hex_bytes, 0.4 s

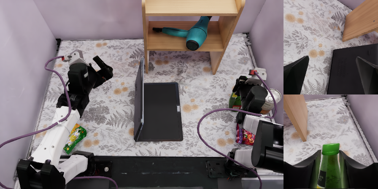R 417 834 535, 18 15 97, 98 1 -19, 33. L -209 726 525, 9 41 91, 85 -51 14, 90. Camera 959, -5 87 49, 100 5 0

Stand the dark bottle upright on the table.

8867FA8128008777FAFFF800800800800800800000
